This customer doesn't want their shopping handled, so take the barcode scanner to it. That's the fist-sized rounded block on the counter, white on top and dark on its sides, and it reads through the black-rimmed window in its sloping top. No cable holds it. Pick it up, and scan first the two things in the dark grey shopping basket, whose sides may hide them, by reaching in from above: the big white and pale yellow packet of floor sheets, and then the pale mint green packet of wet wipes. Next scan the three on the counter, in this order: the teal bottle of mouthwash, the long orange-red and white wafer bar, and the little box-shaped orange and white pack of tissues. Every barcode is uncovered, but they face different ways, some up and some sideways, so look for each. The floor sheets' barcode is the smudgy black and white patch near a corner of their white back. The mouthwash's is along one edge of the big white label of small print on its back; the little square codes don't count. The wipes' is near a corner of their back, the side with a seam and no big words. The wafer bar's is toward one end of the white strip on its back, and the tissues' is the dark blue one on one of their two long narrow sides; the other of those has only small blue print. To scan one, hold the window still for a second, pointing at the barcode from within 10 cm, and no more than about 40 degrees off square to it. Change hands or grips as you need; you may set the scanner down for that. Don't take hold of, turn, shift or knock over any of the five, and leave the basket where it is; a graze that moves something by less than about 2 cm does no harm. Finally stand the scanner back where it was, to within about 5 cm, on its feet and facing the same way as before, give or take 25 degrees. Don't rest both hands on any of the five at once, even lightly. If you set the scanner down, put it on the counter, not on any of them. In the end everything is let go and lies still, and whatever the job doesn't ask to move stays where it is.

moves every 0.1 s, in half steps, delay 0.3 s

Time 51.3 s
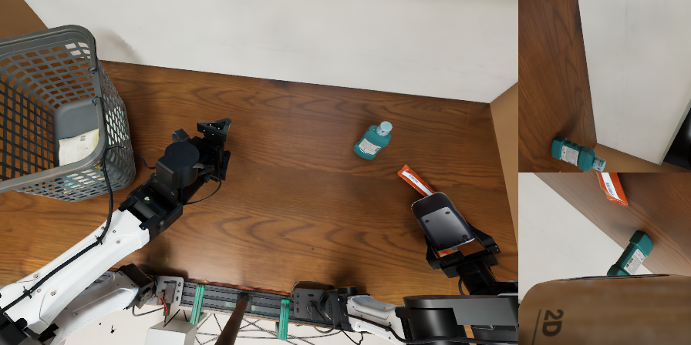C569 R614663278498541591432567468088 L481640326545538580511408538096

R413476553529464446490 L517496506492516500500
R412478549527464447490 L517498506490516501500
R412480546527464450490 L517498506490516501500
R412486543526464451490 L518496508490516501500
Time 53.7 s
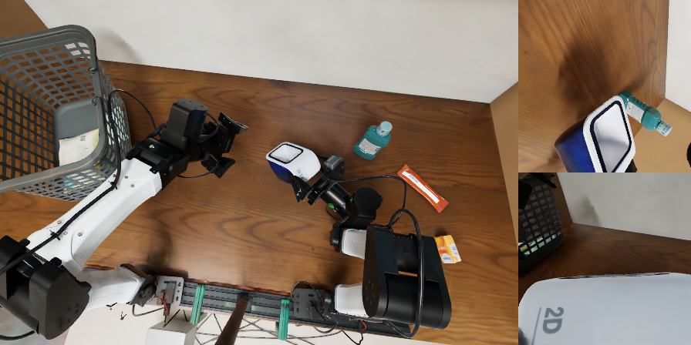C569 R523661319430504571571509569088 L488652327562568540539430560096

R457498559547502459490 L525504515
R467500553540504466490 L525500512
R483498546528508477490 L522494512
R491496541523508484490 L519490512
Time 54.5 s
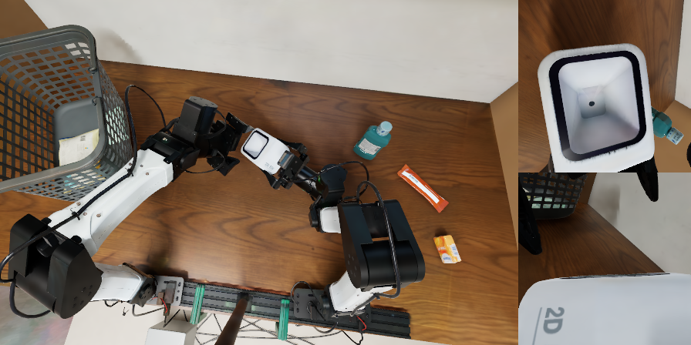C569 R508664327422506563557463574088 L491657330561570537541432561096

R504490531507512499490 L511490506
R505494526507510499490 L507496505
R505496517504506499490
R503496509
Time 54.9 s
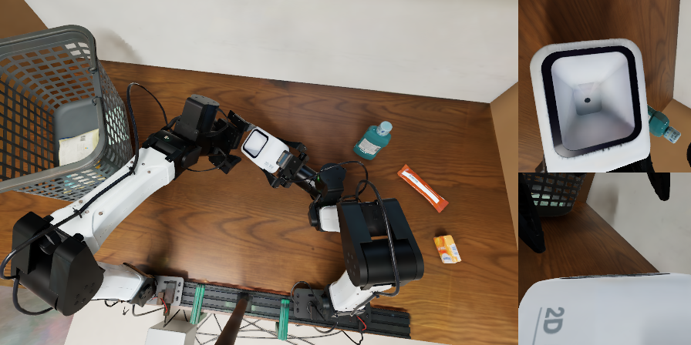C569 R507664328423505564557460572088 L492656331562569537541431560096

R500496503
hold
hold
hold
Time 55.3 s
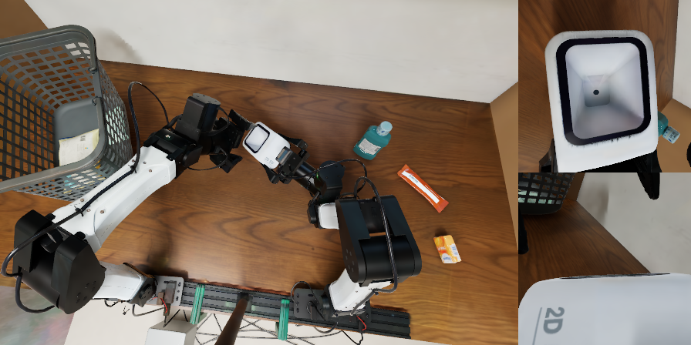C569 R508663331425505566559458569088 L493656331562569537541431560096

hold
L501512501493502493500
L501526504488504487500
L514532506489504488500
L520536506490504495500
L520538504493502501500
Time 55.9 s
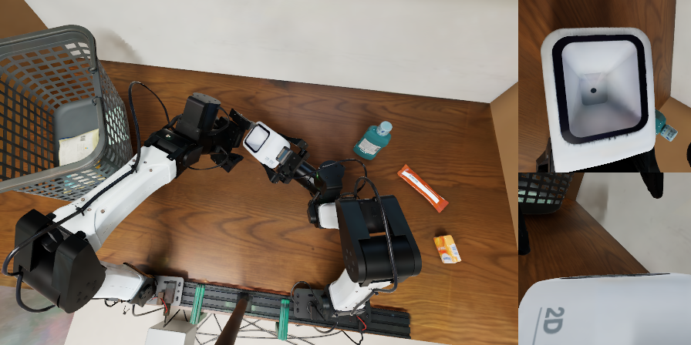C569 R508663331426504567559458569088 L494656332565567536539430560096

L521538508
L522522509497500503500
L518514513494500505500
L515504519495498507500
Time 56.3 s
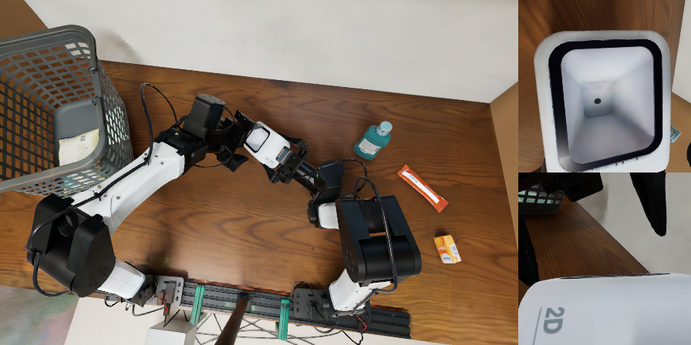C569 R508663331426504567559458569088 L497661334567567533539431562096

L513502520495498507500
L511510515494500511500
L511514512494504514500
R497500497 L508516509492506515500
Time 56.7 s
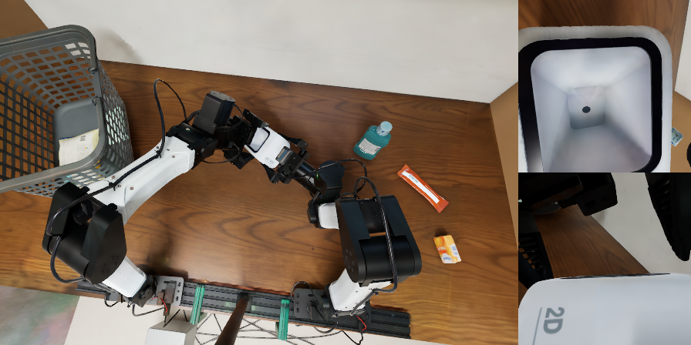C569 R508663331426504567560458568088 L502663336566569530541434563096

R497500497 L508516509494506517500
R497500497 L505516506492508518500
R497500497 L503518503494508520500
L503520503494508520500
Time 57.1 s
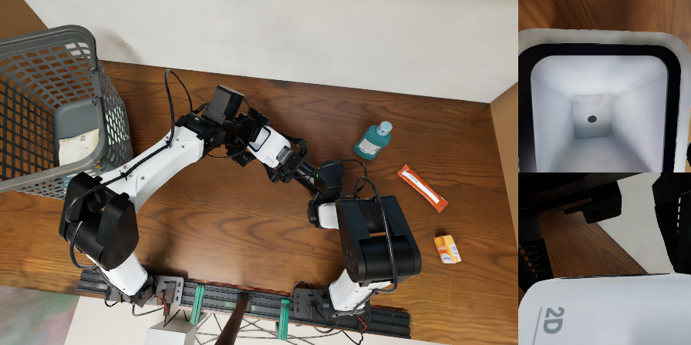C569 R509663332426504568560458568088 L504666337562575523546442567096

L500522503494508520500
L498522504495506515500
L496518504498506513500
L494514503501504510500
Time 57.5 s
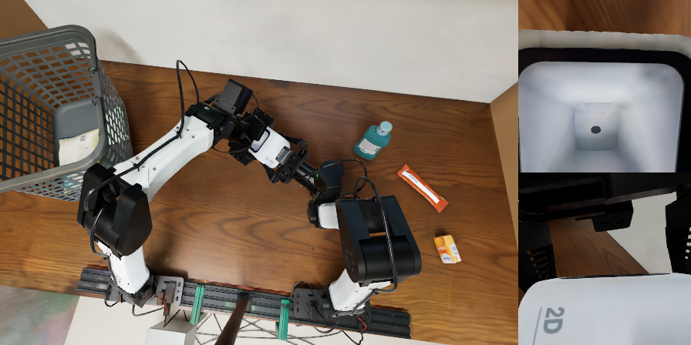C569 R508663331425504566559458569088 L505668337555582515553452570096

L493510501501502507500
L493508501501502507500
L493508501501502507500
L493508501503502506500
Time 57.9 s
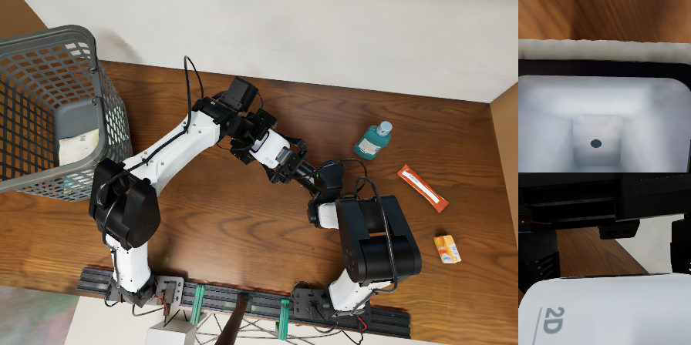C569 R508663331425504566558457569088 L505669337553584513556454569096

L492508500503502506500
L492508500
L493506498
L496506498
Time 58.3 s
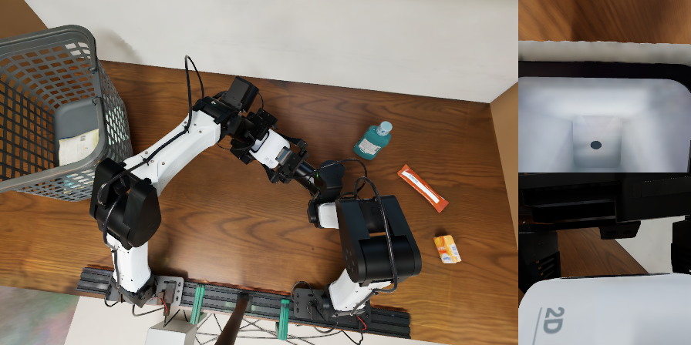C569 R508663331425504566558457569088 L505670337552584513556455569096

L497506497
L497504497
L497504497
L497504497
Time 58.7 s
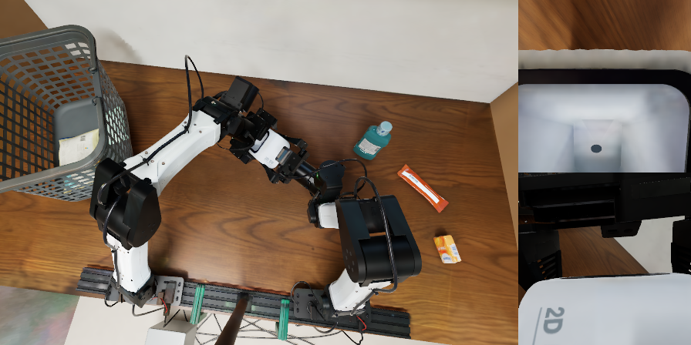C569 R508663331425504566558458569088 L505670338551585514557454568096

L499504499
L499504499
hold
hold
L499504499
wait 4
L499502499497500500473
L499502499497500500473
L500500500500500500481
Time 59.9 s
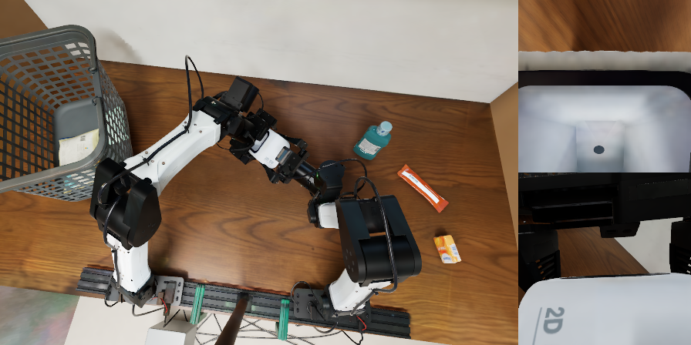C569 R508663331425504566558458569088 L505670337551585513558455568096

L501498499500500500481
L500498500500500500481
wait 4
R500500497500500500514 L501498501
R500502494500500500509 L503498503
R503502489500500500508 L504496504
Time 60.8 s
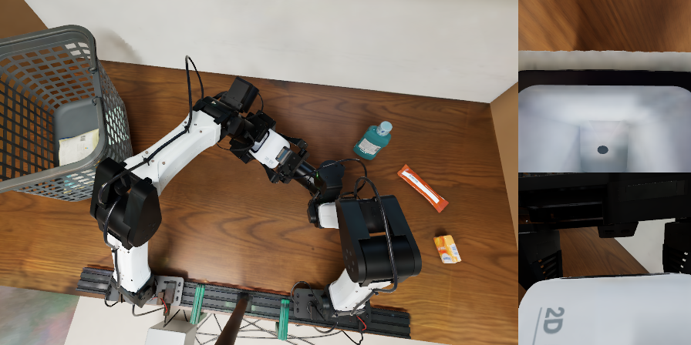C569 R508663331425504566559458569088 L505670337551585513558456568088

R508506485 L508484509
R519508480 L508476509506500495490
R528508474 L507472510506500495490
R537508469494504500500 L505470512506500495490
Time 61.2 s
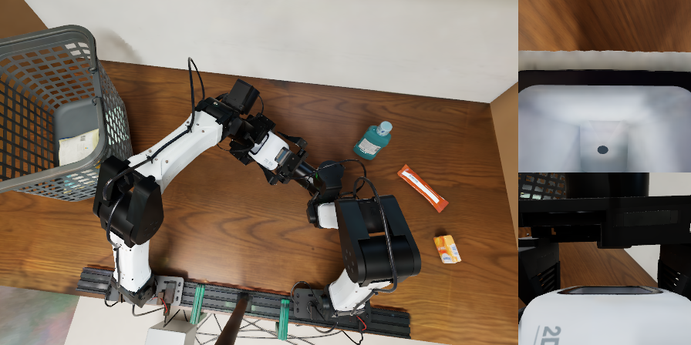C569 R507662331424503565558457570096 L504673336549587510558459570088

R540506466 L505468512507500493490
R540504466 L504468513507500493490
R537506466 L502468511509502495490
R535506465 L498464513509502495490
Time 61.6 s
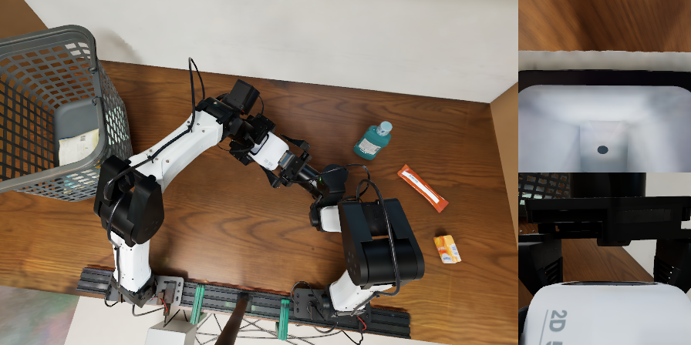C569 R510662328424503565558457569096 L504673336549587510558459570088

R534506466 L491462517509502495490
R532506467 L478452523509502495490
R532506470 L466442531509500495490
R538504467 L479446533518508499490
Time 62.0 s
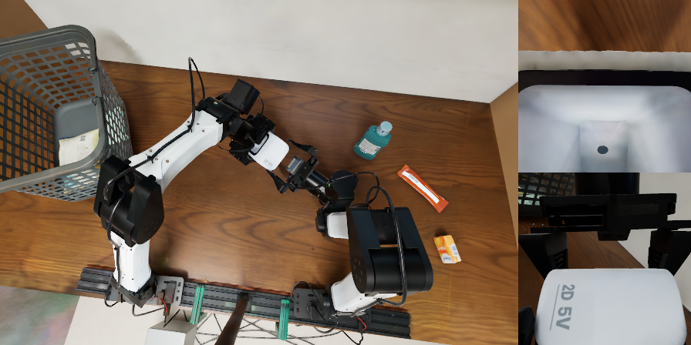C569 R514662324424503565558458569096 L504673336549587509559460570088

R544500465 L497454530530516505490
R545498464 L508470523538526517490
R541502462494494500500 L508482520544530527490
R525508466494494500500 L512486525551536534490
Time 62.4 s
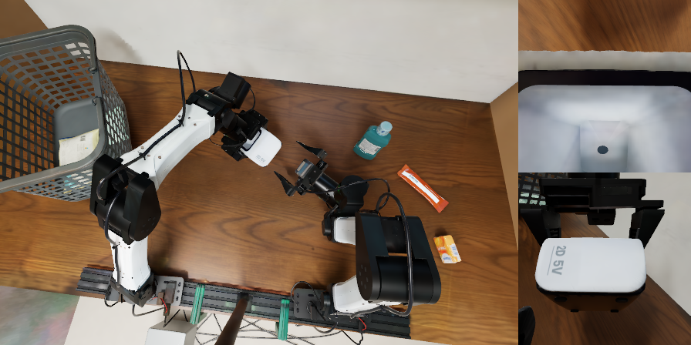C569 R520660322426502568560457567096 L498671339546588510560461569088

R515512469494494500500 L512490530555540539490
R504516472492494500500 L507496537556540543490
R502518476492496500500 L501502537556540546490
R499516479494498500500 L500508535555538550490
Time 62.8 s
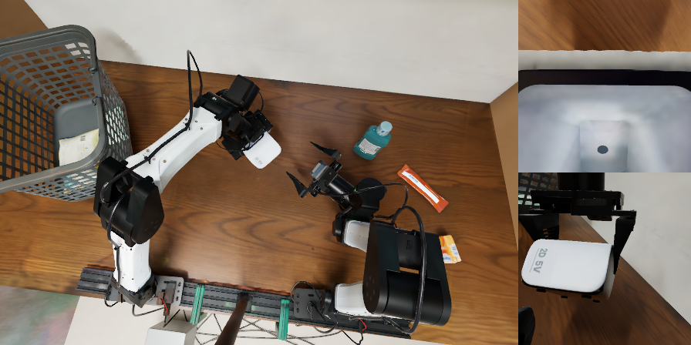C569 R527657320427501568561456566096 L499672340535592518576460552088

R501518480 L495514532552538553490
R502518482494498500500 L492522529549536553490
R503518483 L490524528545532551490
R502512487 L488526525541528547490
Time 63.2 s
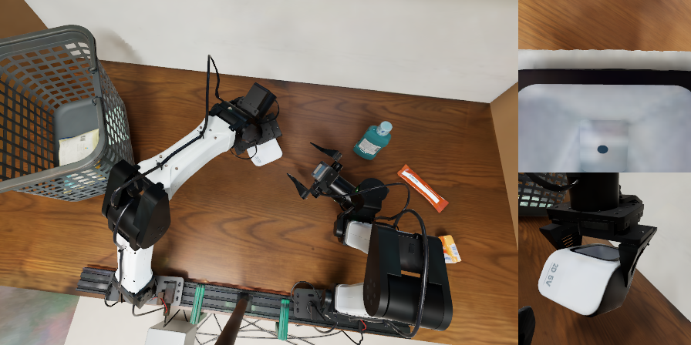C569 R527657319426502567560457568096 L502673345521590538593469521088

R500510492 L489524524537524542490
R499506496 L488522519530518535490
L488520517524514529490
L490520512519506521490
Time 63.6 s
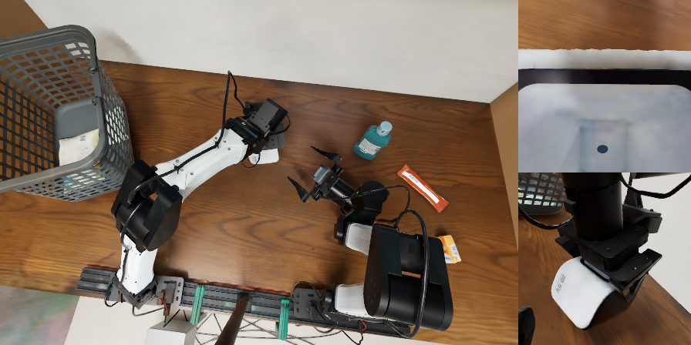C569 R528659318425503566559458569096 L503679347512585551599485502088

L490520510515502513490
L493518507511500509490
L491516505508498506490
L494510505510498505490
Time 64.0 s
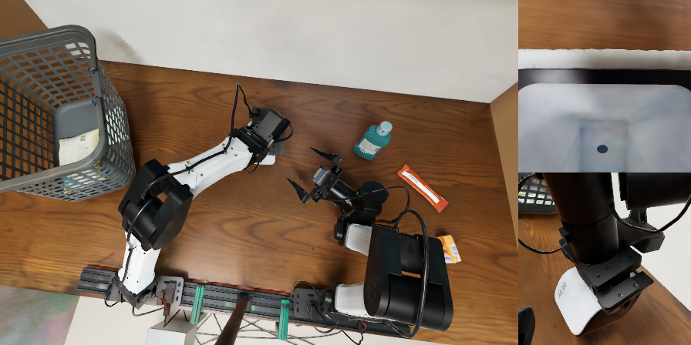C569 R527659317425503566559458569096 L503685349507582557600497493088

L495504507511498503490
L495500507508498503490
L495498507508498503490
L497498506508498503490
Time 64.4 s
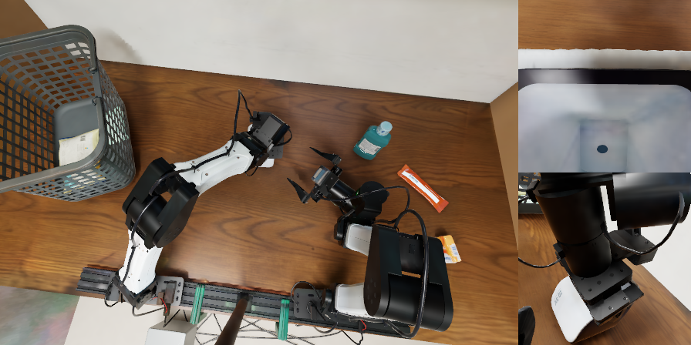C569 R527659317425503566559458569096 L502689349505582557600499492088

L496498504508498503490
L494498503507496505490
L494498503507496505490
L494496503506498503490
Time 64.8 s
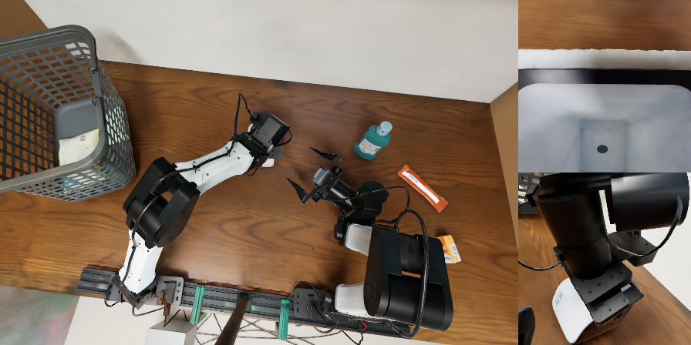C569 R527659317425503566559458569096 L503689349506581558600499492088

L494496503506498503490
L494498503
L494498500
L496498498
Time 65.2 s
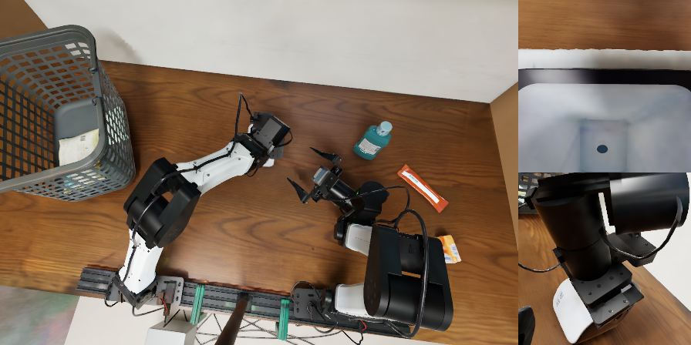C569 R527659317425503566559458569096 L503689349505580559600500492088

hold
hold
hold
hold
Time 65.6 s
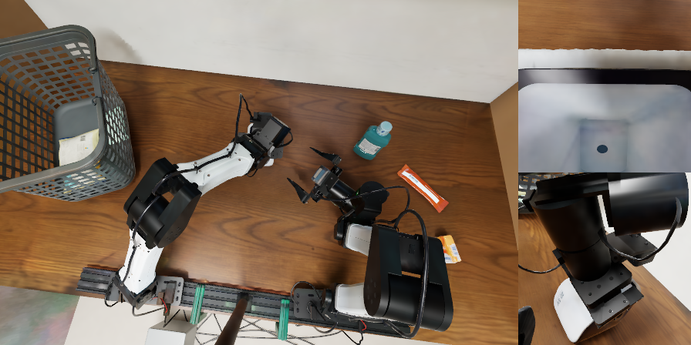C569 R527659317425503566559458569096 L502689350503579561600501493088

hold
hold
hold
hold
L501498499499500499514
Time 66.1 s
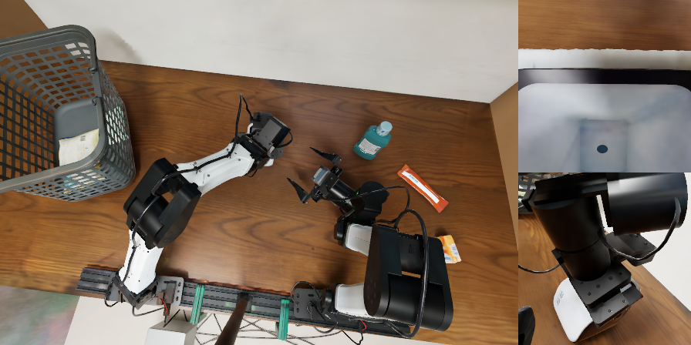C569 R527659317425503566559458569096 L502689349503579561600501493088

L503496497499500499508
L505490493499500499507
L510482490
L512470486
L516458482
